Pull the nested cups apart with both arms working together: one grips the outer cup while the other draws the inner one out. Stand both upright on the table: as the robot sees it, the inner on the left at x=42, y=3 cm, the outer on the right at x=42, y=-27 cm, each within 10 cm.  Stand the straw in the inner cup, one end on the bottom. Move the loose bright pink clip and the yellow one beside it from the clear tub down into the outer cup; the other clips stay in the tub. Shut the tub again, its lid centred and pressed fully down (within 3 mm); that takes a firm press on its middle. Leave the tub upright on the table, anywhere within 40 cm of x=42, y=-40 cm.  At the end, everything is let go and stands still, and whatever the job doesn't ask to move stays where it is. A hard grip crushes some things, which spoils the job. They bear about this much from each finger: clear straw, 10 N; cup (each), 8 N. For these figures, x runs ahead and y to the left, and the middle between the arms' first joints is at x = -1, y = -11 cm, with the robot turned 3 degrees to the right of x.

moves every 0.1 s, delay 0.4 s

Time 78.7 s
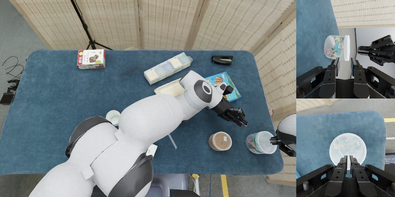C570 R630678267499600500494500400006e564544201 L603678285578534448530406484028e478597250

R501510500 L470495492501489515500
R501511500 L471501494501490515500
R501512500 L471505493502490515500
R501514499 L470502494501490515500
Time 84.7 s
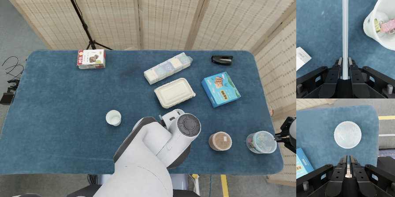C570 R622657268499600500494500400006e558542182 L529699272500600500590500544011e469557213

L498490500
L498492500
L498493500
L498492499
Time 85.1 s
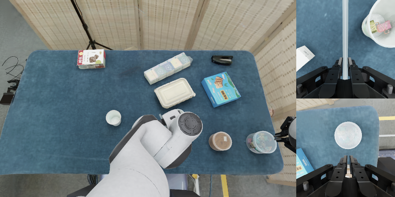C570 R622657268499600500494500400006e559542182 L529695272500600500590500544011e466555212

L498495500
L498497500
hold
hold
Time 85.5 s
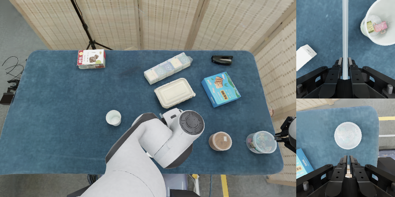C570 R622657268499600500494500400006e558542182 L529692272500600500590500544011e464554212

hold
L488493503495497495500
L477486506489495490500
L470480509486495487500
L473480508487496488500
L479481504488496488500
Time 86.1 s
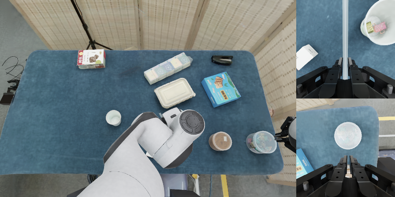C570 R622657268500600500494500400006e558542182 L529691272500600500590500544011e463553211

L477481505488495488500
L473478507487495488500
L474477507487495488500
L476477508488495488500
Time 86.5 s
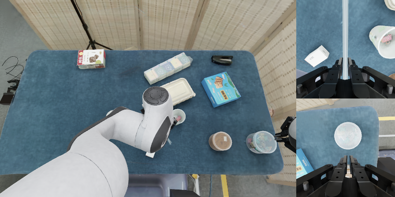C570 R622657268500600500494500400006e558542183 L518684275515598484585495552011e452549214

L475477509488496488500
L474475509488496488500
L473473510488495489500
L473474509488495489500
